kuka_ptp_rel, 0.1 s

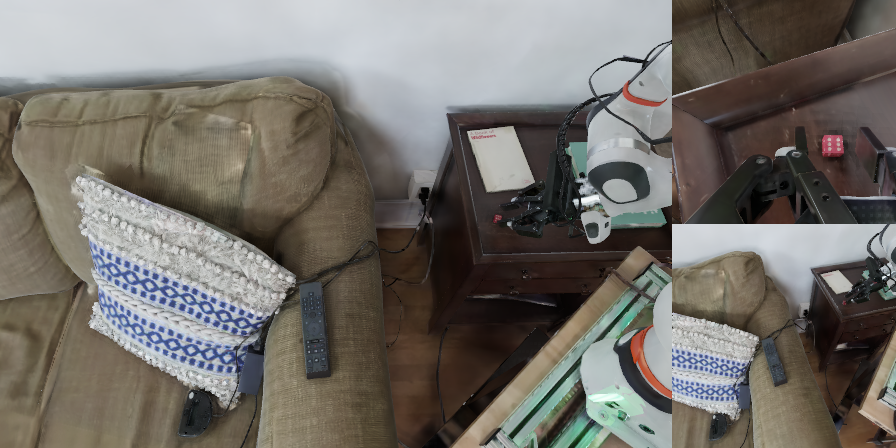R joints -43 32 4 -146 106 140 3, 356 -154 40, 57 36 -74, 53 -85 0, 41. Camera 209 473 965, 36 -31 -88, -65 -76 0

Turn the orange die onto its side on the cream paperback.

PTP_REL {A1 -0.28, A2 0.77, A3 -0.10, A4 0.42, A5 -0.13, A6 -0.77, A7 -0.47}
GRIP(40.4)
